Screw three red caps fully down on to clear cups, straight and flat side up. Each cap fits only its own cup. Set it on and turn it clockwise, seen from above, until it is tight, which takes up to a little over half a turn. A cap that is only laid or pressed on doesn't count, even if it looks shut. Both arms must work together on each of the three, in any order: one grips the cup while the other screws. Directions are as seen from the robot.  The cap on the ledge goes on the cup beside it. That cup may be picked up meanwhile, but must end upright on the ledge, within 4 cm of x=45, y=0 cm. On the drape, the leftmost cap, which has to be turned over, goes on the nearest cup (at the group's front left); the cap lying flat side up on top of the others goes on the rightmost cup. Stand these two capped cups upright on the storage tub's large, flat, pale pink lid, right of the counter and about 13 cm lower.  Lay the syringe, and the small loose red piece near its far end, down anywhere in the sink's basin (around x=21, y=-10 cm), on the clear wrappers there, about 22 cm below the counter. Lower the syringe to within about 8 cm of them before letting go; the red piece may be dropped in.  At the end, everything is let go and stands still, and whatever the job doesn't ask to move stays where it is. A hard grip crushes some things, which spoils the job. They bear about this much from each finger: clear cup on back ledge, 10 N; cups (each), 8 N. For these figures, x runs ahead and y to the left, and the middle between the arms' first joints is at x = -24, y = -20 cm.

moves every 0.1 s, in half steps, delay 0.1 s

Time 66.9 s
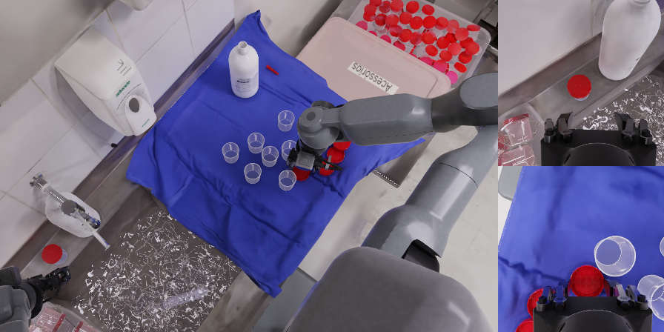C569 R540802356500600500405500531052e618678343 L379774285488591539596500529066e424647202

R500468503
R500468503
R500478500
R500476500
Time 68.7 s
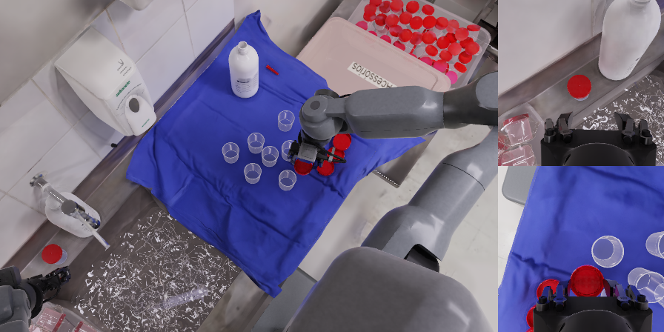C569 R540789356500600499405500531052e620669339 L379774285488591539596500529066e424647202

R502408506479516503490e508456475
R496414517485512505490e507462478
R497458518497506503490e505482488
R499490508
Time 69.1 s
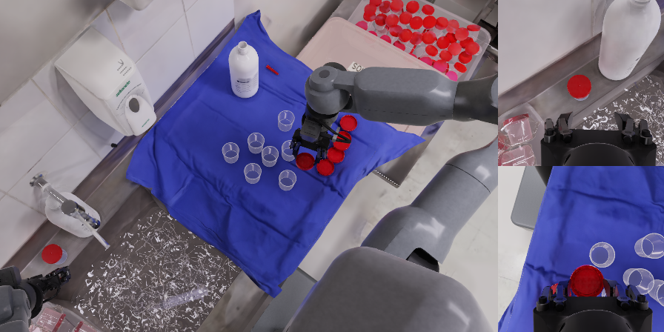C569 R540775355497599486408503538052e621664336 L379774285488591539596500529066e424647202

hold
hold
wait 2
R488508486494500505490e500506503
R456520445478500514490e497532515
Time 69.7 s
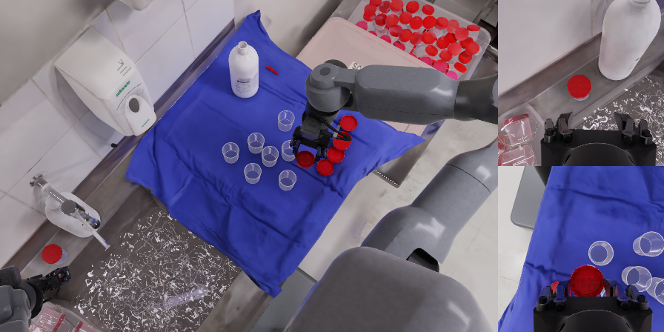C569 R539774356496599486408502538052e621665336 L379774285488591539596500529066e424647202

R416530393455502525490e493568532
R377528347436502536490e487604543
R352506321423504545490e480632544
R339472314414508550490e473650536
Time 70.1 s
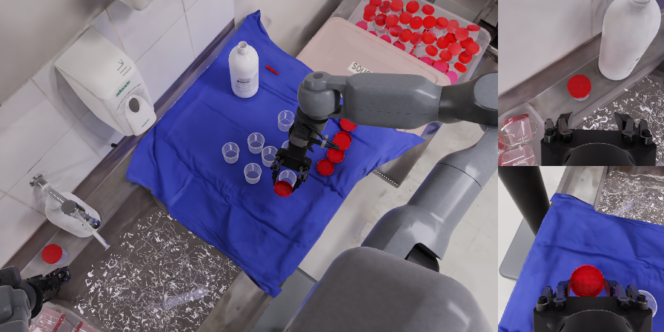C569 R520777332476585453408497540052e619679342 L379774285488591539596500529066e424647202

R339438330409512551490e465660524
R346408363411516550490e459658511
R369402402416520543490e462648496
R396412436428518535490e464628486
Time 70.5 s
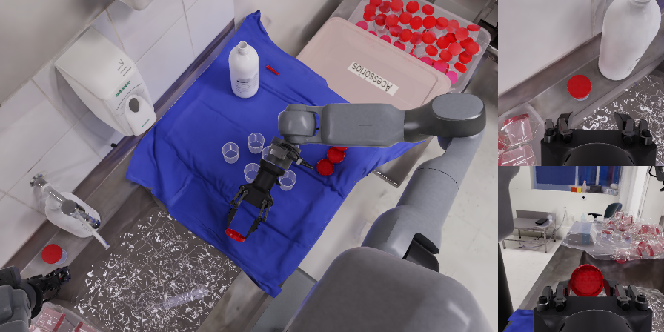C569 R488761301448528419415494553052e613707346 L379774285488591539596500529066e424647202

R423430466445516525490e469598482
R454460484468510514490e480560486
R484486493487504506490e492526494
R494498500
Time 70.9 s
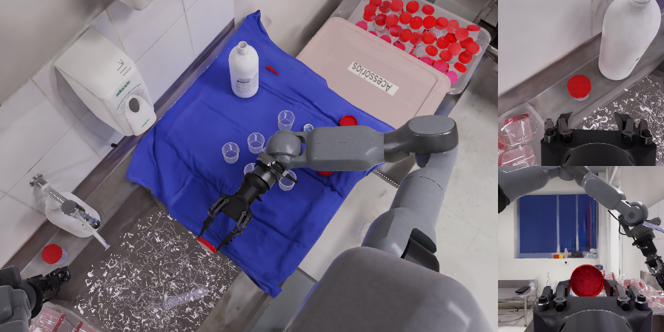C569 R475748294439492421421499561052e608724343 L379774285488591539596500529066e424647202

hold
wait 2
L559528502506500482500e490516488
L710570505520496431500e465558453
L867560508535490375500e445610408
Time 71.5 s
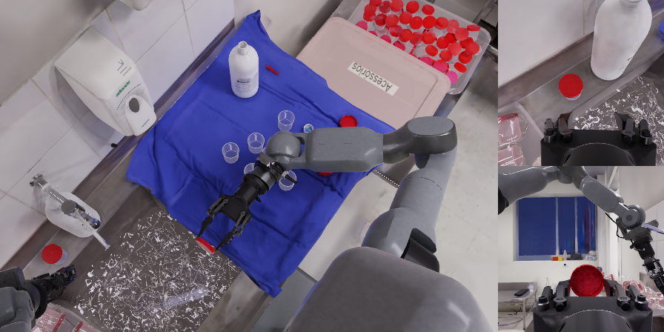C569 R474748294439491421421500562052e607725343 L390777286500590544594486530066e423650199

L754526502524494414500e465580435
L746442511531490407500e476586423
L770332533553476374500e484612382
L679390497531486416500e491580418
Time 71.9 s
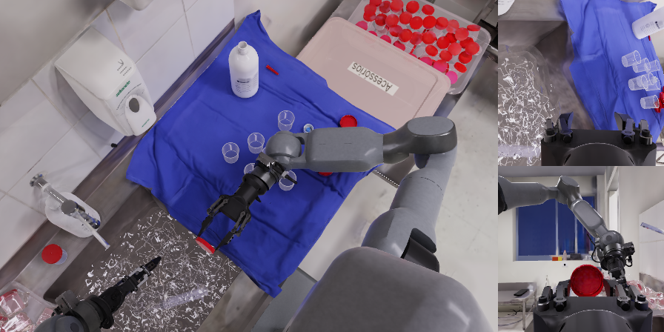C569 R474748295439491422421500562052e607725343 L448772290554552567552417523066e416668183

L595380498526486438500e504556434
L558372506529484444500e508548441
L538440492514494470500e504530468
L508486501503498495500
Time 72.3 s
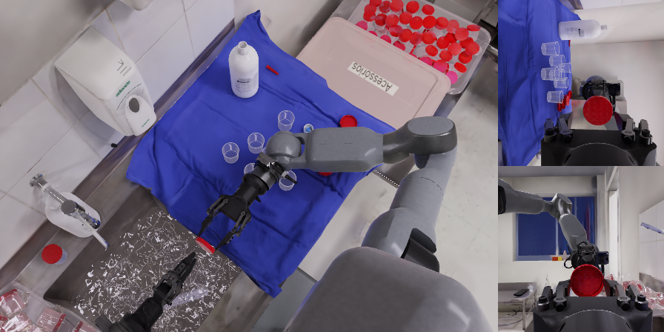C569 R474748295439491422421500562052e607725343 L470749289561510578507401508066e416681168

L498498501
hold
hold
hold
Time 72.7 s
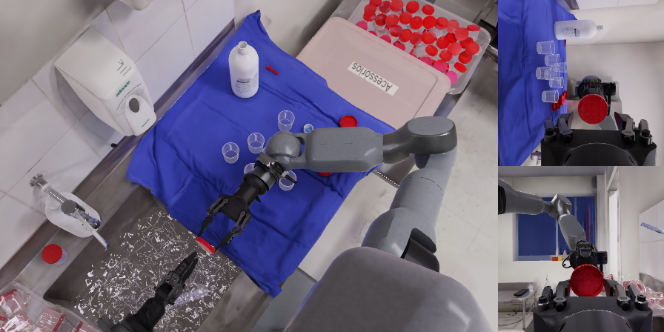C569 R474748295439491422421500562052e607725343 L470748289561509579505400507066e416682167

L508502509
L514504517
L515500511
L512500511
L512502514
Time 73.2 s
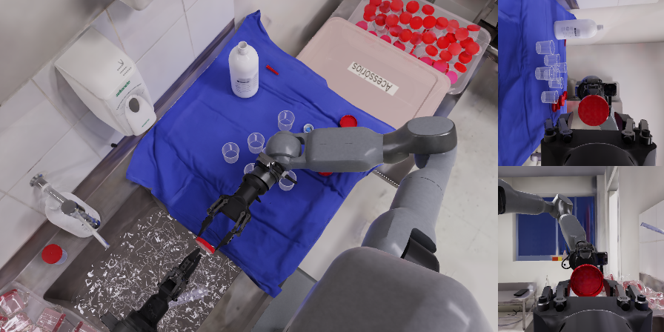C569 R474748295439491422421500562052e607725343 L472749291561509579506400507066e415682170

L512502514
L510500512
L510500512
L509500511
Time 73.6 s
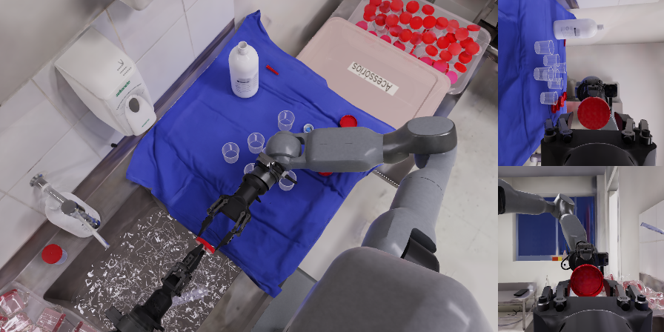C569 R474748295439491422421500562052e607725343 L474749294561509579506400507066e414683172

L508500506
L505500506
L504500505500502500460
L503500503500502500460
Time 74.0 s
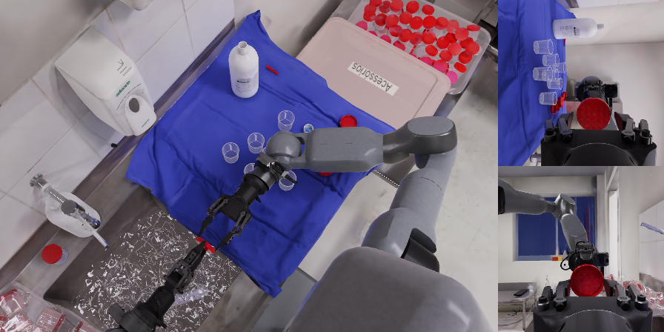C569 R474748295439491422421500562052e607725343 L475749295561509579506400507060e414683174

L498502501500500500460
L500500500500500500460
L500500500500500500460
L498500501500500500460
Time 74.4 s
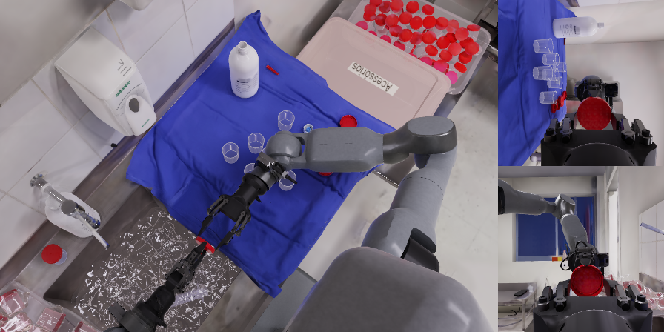C569 R474748295438491422421500562052e607725343 L476749295561509579506400507052e414683174

hold
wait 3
R502500499500500500515
R502500499500500500515
R500500500500500500512
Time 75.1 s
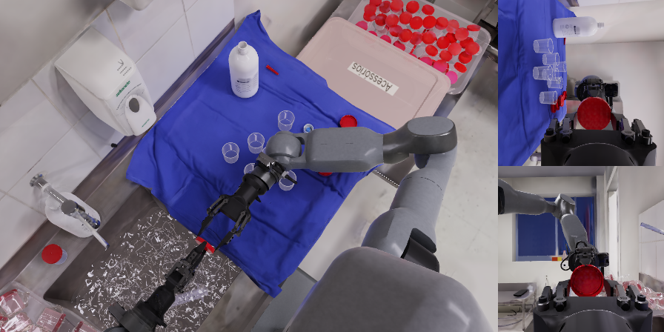C569 R474748295438491422421500562057e607725343 L476749295561509579506400507052e414683175

hold
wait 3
R503498503
R505496506
R506494508
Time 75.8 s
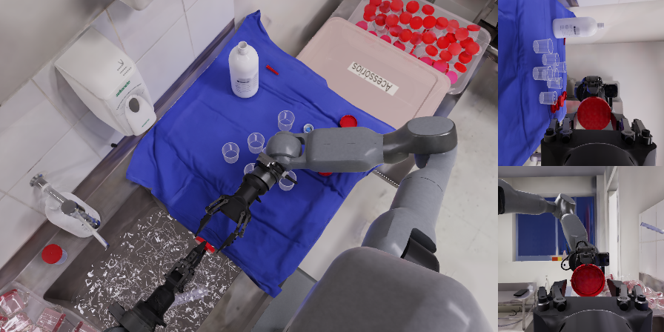C569 R474748295438491422421500562064e608725343 L475749296561509579506400507052e414683175

R508494509
R508494509
R505496509
R505496509
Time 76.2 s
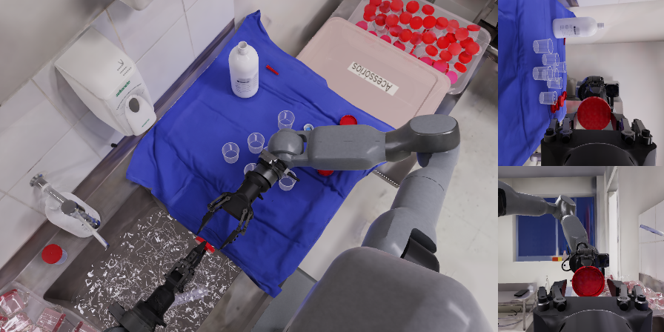C569 R476747296439491422421500562064e608723344 L475749296561509579506400507052e414683175

R505496509
R506496510
R506494510
R506494510
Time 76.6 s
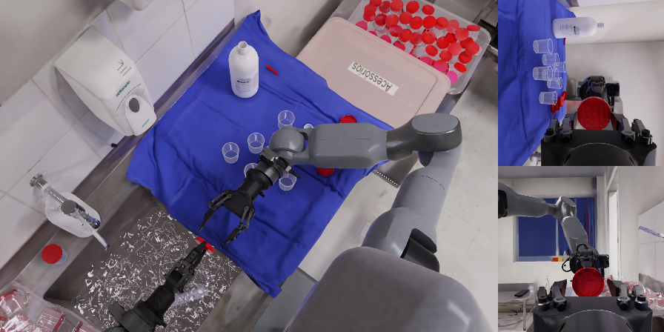C569 R477747297439491422421500562064e609722344 L475749296561509579506400507052e414683175

R506496508
R504498505
R501500504
hold
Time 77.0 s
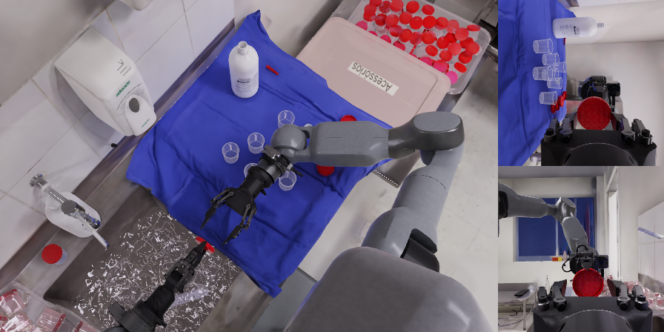C569 R477746298438491422421500562064e609721344 L475749296561509579506400507052e414683175

hold
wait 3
R500502500e500496503
R500508500505500496500e500488506
R503520500508502491500e502474509
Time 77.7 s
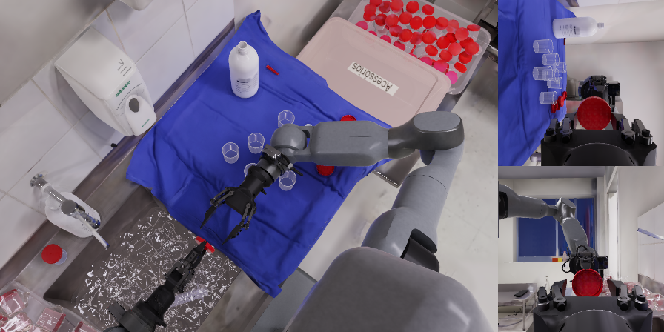C569 R477746299438492422421500562064e609720344 L475749296561509579506400507052e414683175

R505530503510502487500e503458513
R512542508511504482500e505446515
R516548518517508480500e510434512
R525556529520510477500e516426507
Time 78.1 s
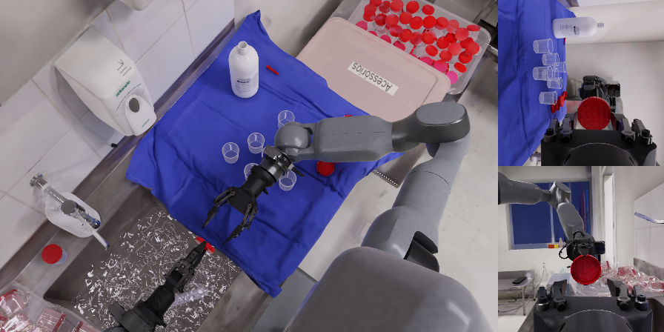C569 R478753300436503424424502565064e610712346 L475749296561509579506400507052e414683175

R535560541519514476500e523418502
R544564555520520475500e528414492
R553562568523524475500e537412482
R563556580522530476500e545414470
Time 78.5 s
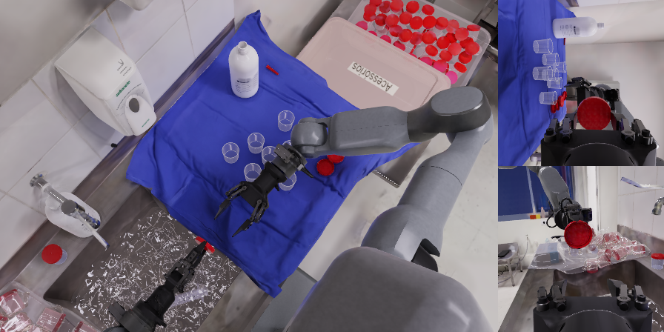C569 R485765309429524434433505574064e615696346 L475749296561509579506400507052e414683175

R575554588519534476500e550418457
R585548590519538479500e555426445
R589540592517542483500e562438434
R594532585513544484500e563450426
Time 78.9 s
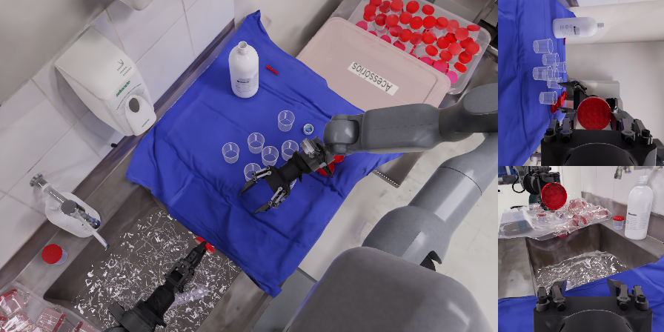C569 R499776327420543457454503589064e625682337 L475749296561509579506400507052e414683175

R593526578511546488500e562462418
R590524565509546492500e561476414
R585520551505546496500e557488412
R575516539502544499500e551500415
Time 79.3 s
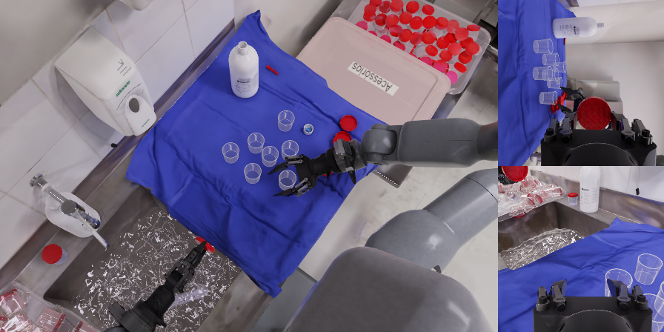C569 R517782342415552488484498599064e636675322 L475749296561509579506400507052e414683175

R565514526500540500500e545508420
R553514516498536501500e537514426
R541514507497530503500e531518437
R531512502497524505500e524518448
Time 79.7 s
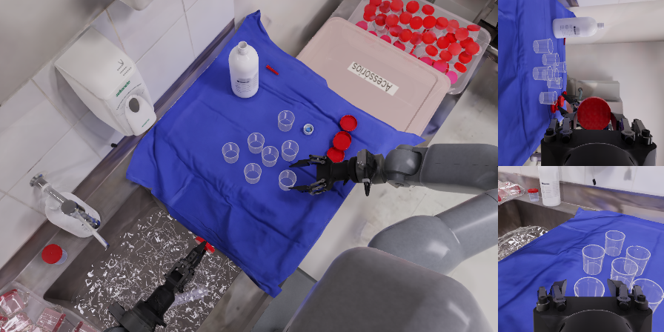C569 R529785348415551511511498599064e644676308 L475749296561509579506400507052e414683175

R521510500498518504500e517516462
R510504499498512501500e510510475
Re504504489
hold
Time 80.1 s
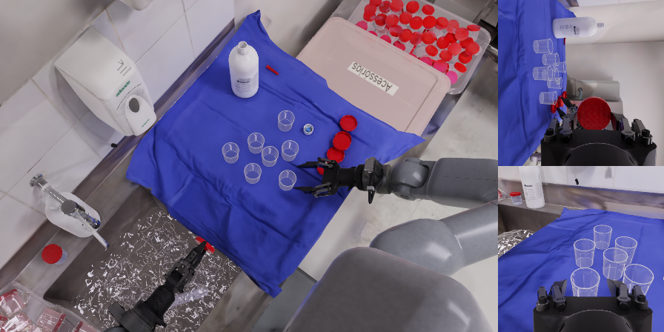C569 R533786348416550519522500598064e647678301 L475749296561509579506400507052e414683175

R502504499
R502504499
R500502497
hold
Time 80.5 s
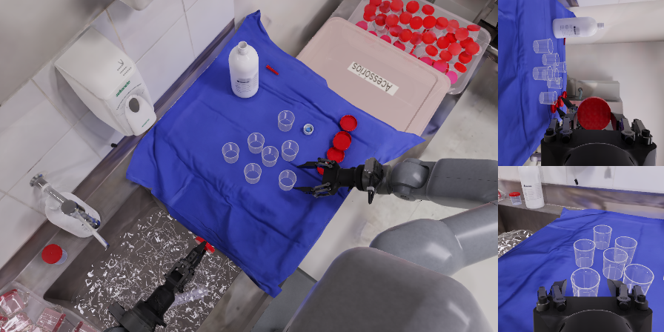C569 R533787348416550520522500597064e647678301 L475749296561509579506400507052e414683175

hold
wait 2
R496510501500500500495
R488522502500500500495
R483526501500498500495
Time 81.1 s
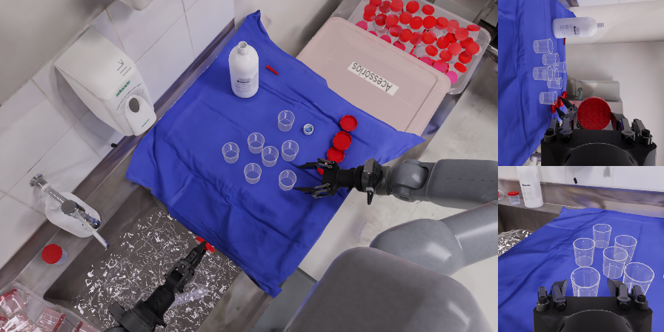C569 R533788348416550520523500597063e647679302 L475749296561509579506400507052e414683175

R480524501501498502495
R481522503
R483522501
R481522503
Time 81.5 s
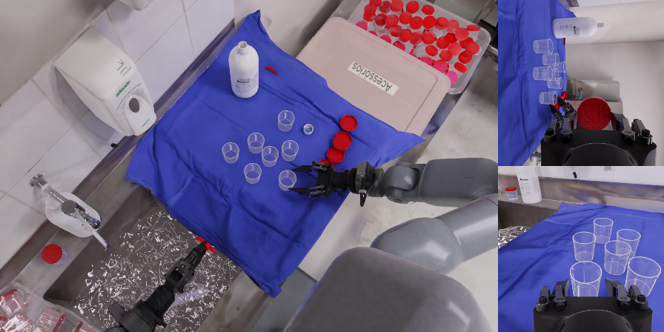C569 R530793349416550520523500597057e646683307 L475749296561509579506400507052e414683175

R481522503
R480522501
R483522501
R484514500
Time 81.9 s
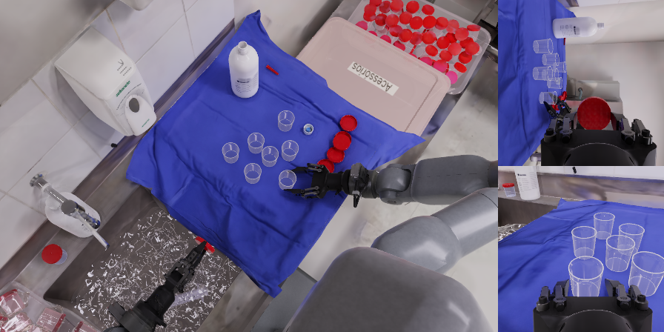C569 R527798350416550520523500597057e643686313 L475749296561509579506400507052e414683175

R490508501
R494502500498498501495
R497498500500500500495
R498498501500500500495
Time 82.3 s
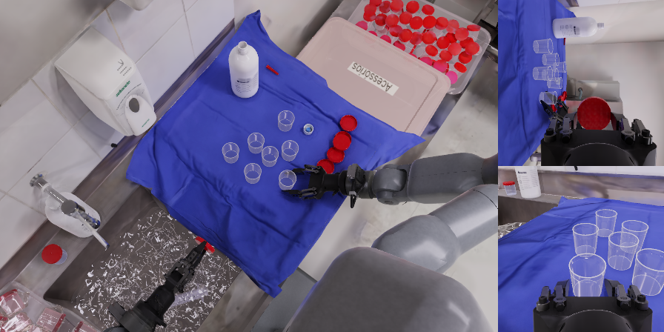C569 R526800350416550520523500597055e642688316 L475749296561509579506400507052e414683175

R497498500500498500495
R498500501500500500495
R500500503500500500495
R500500500500500500495
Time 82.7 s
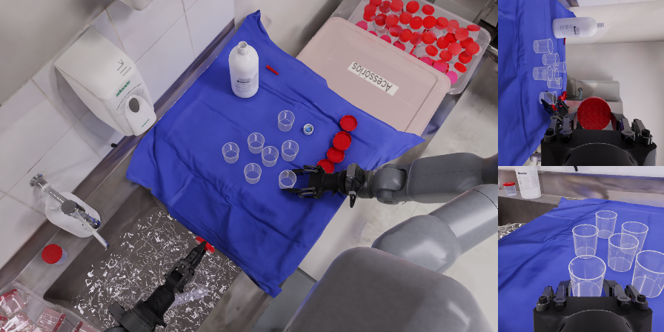C569 R525800350416550520523500597049e642688316 L475749296561509579506400507052e414683175

R500500500500500500495
R500500500500500500495
hold
hold
